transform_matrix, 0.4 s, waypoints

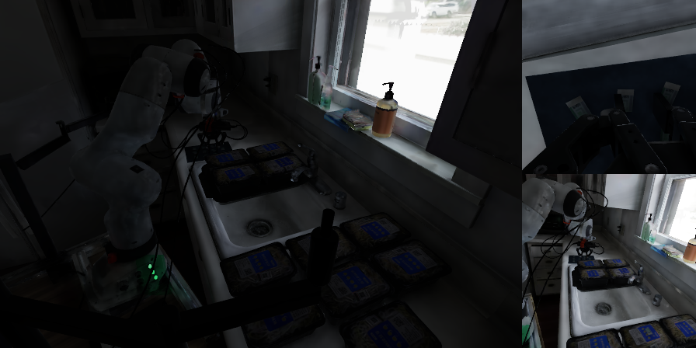R 512 442 31, -3 3 -100, -89 46 4, 34. Camera -92 -675 673, 54 66 -53, 78 -63 0
matrix: -0.459 -0.888 -0.033 0.512 -0.888 0.458 0.032 0.442 -0.014 0.044 -0.999 0.031; gripper: 0.034

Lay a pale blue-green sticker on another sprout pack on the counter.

matrix: -0.511 -0.859 -0.012 0.521 -0.859 0.511 -0.004 0.440 0.010 0.008 -1.000 0.005
